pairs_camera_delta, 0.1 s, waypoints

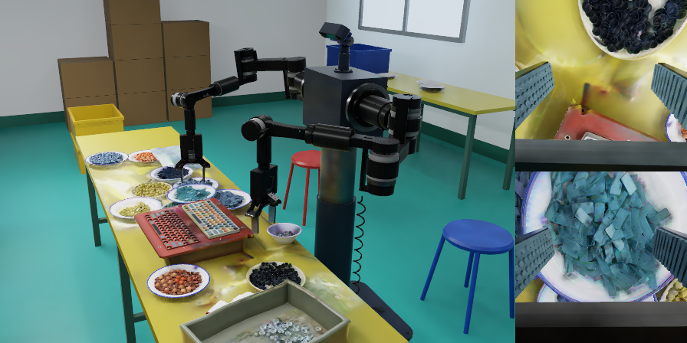R -276 44 2207, 2 97 23, -99 5 -12, 82. L 20 182 1675, 0 94 34, -59 27 -76, 83. Camera 899, 0 -94 -34

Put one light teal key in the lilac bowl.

R: position x=-15 y=+29 z=-18 rotation rx=+11.9 ry=+4.0 rz=+3.0 grip=+3 | L: position x=+0 y=+0 z=-1 rotation rx=+0.0 ry=+0.4 rz=+0.1 grip=+1
